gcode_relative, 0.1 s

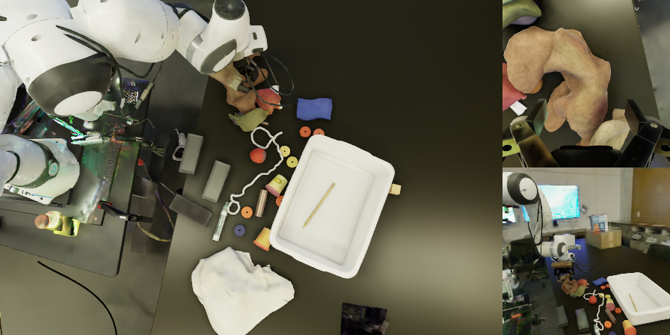R 438 407 73, 0 -1 -100, -92 39 0, 88. Camera 568 -47 1139, -3 15 -99, 98 18 0

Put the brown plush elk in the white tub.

G91 G1 X-0.3 Y-0.1 Z-5.0
